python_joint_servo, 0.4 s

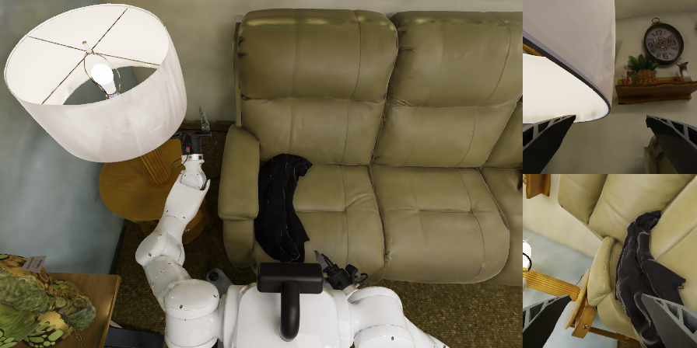R joints -111 -46 50 -79 97 -21 42, 289 -165 68, 85 51 -14, 13 -45 -88, 85. L joints 47 -56 -42 -55 -41 -45 25, 684 338 460, 83 11 55, 13 -99 0, 80. Camera -82 42 1336, 50 2 -86, 4 -100 -1
right.servo_j([-1.933, -0.804, 0.878, -1.380, 1.702, -0.371, 0.728])
right.gripper.move(0.085)
left.servo_j([0.822, -0.973, -0.736, -0.955, -0.715, -0.786, 0.429])
left.gripper.move(0.080)

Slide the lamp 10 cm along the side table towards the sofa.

left.servo_j([0.975, -0.948, -0.805, -1.041, -0.635, -0.828, 0.472])
left.gripper.move(0.085)
